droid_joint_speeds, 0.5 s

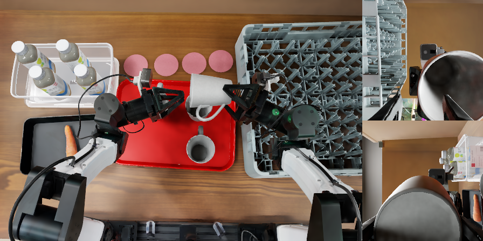R joints 1 95 37 65 -63 99, 366 -89 251, 41 91 6, -3 8 -100, 67. L joints -10 101 41 59 60 -89, 367 27 220, 33 -95 -1, 2 0 100, 38. Camera 145 5 880, 23 2 -97, 2 -100 -2

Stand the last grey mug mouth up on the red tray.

[0.00, 0.00, 0.00, 0.00, 0.00, 0.00, 0.72, -0.20, 0.09, 0.11, -0.04, -0.18, 0.02, 0.59]
